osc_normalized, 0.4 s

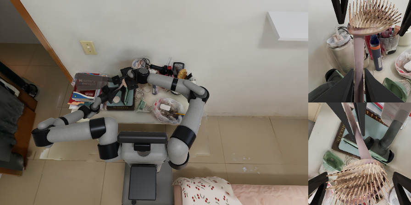R 429 139 340, 16 37 -92, 86 41 31, 89. L 409 202 291, 70 -70 -12, -71 -67 -23, 15. Camera -176 -39 1235, 47 1 -88, 4 -100 1

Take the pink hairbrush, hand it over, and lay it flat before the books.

[-0.017, -0.073, 0.156, 0.002, -0.007, 0.005, -0.99, 0.003, 0.000, 0.004, 0.001, -0.006, 0.002, 1.00]
